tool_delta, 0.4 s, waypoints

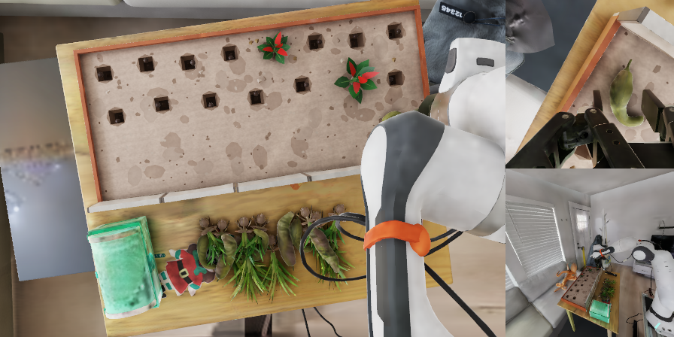R 283 723 24, 0 100 -3, -78 -2 -63, 42. Camera 777, 5 100 -6, 100 -5 0

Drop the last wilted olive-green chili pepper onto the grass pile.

R498500506501497499501
